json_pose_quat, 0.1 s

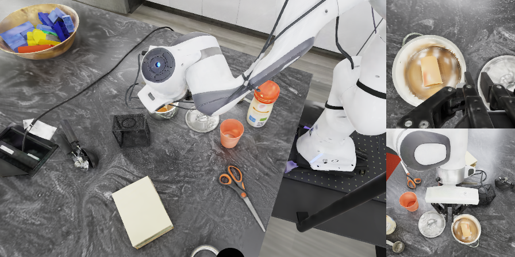R 530 78 107, 8 -49 -87, -99 -11 -3, 16. Camera 344 576 737, 14 -52 -84, -96 -27 0
{"arm": {"position": [0.530, 0.078, 0.107], "rotation": [0.163, 0.717, -0.647, 0.201], "gripper": 0.016}}

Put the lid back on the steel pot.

{"arm": {"position": [0.509, 0.078, 0.104], "rotation": [0.155, 0.650, -0.731, 0.137]}}
